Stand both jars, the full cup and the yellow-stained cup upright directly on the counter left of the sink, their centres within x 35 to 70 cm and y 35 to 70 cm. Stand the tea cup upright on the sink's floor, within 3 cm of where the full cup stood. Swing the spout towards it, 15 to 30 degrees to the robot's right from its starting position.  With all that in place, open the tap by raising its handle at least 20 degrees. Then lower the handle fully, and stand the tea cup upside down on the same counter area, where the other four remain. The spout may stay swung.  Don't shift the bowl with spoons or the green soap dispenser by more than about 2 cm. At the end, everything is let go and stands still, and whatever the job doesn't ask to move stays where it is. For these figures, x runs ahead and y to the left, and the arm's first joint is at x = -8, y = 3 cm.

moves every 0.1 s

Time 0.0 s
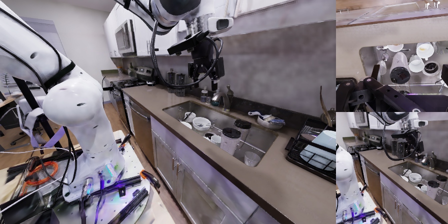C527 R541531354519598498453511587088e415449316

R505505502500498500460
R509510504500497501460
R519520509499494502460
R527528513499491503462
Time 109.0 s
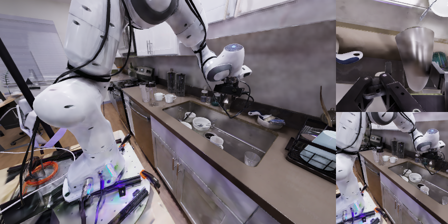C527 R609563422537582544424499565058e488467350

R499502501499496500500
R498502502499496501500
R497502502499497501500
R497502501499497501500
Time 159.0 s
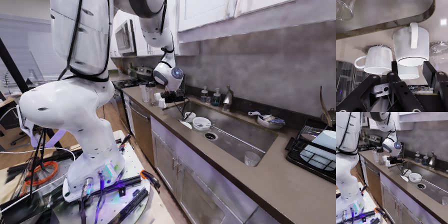C527 R501577466481567572404502473042e478459346

R489501486497498502500
R491501488497498502500
R492500490497498502500
R494499491498499502500
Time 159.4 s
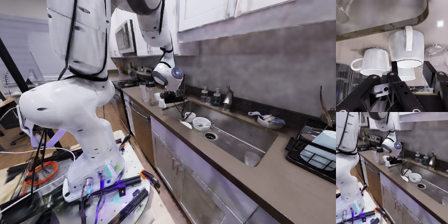C527 R499578464479568571404500472042e476458346

R495498494
R497498497
hold
hold
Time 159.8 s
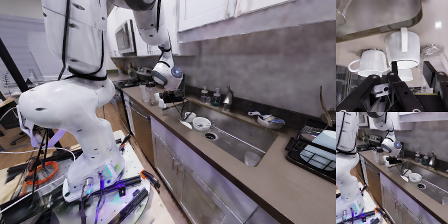C527 R498577462479569570404499472042e474456345

hold
R501500502
R501501502
R501501502
R501501502
R501501502
R501501502
R501501502
R501501502
R501500502
R502500502e500500502
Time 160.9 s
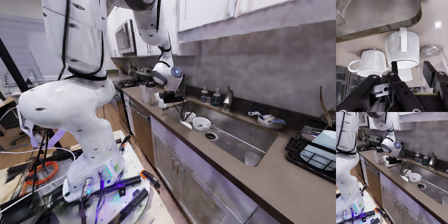C527 R498578462479568570404499472042e473456345

R502500502
R502499502
R500499502
R499499502
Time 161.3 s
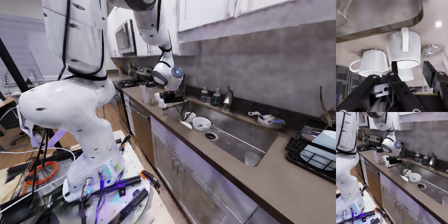C527 R499577462479568570404499472042e474456345

hold
hold
hold
hold
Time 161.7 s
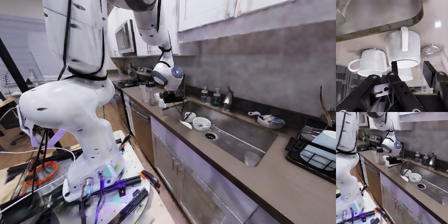C527 R498578463478568570404499471042e474456346

hold
hold
hold
hold
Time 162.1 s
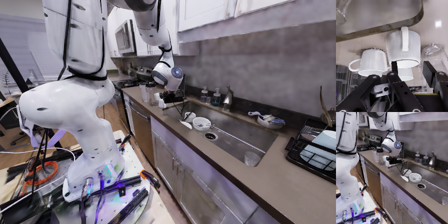C527 R498578463479568570404499472042e474456346

hold
hold
hold
hold
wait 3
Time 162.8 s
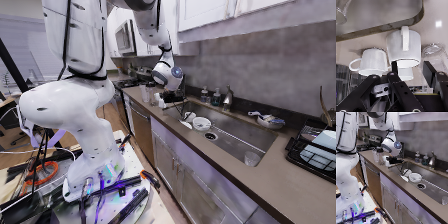C527 R499577463479568570404499472042e473456346

done
